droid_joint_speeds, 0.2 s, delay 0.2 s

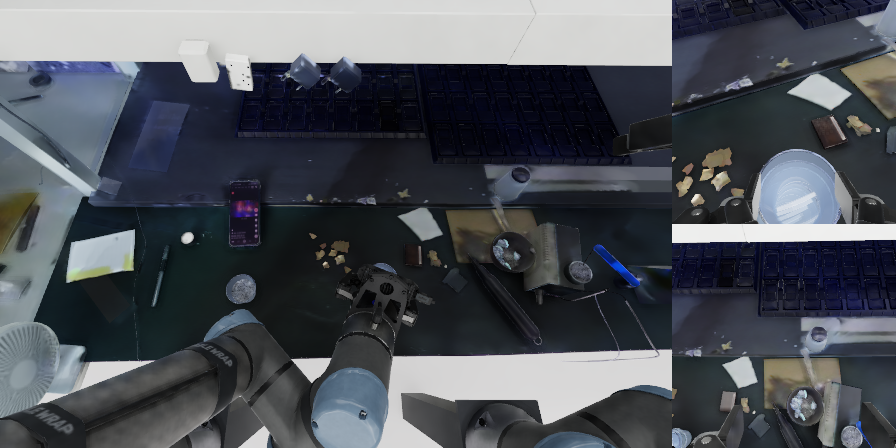R joints -71 -54 -111 -78 82 16, 376 -356 399, 46 1 -89, 2 -100 -1, 88. L joints -135 -97 -146 15 107 -17, 295 -73 101, 66 -25 -71, -37 -93 -1, 59. Camera 138 19 691, 42 -1 -91, 0 -100 1

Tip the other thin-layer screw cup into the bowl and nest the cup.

[0.00, 0.00, 0.00, 0.00, 0.00, 0.00, 0.00, 0.00, 0.00, 0.00, 0.00, 0.00, 0.00, 0.66]
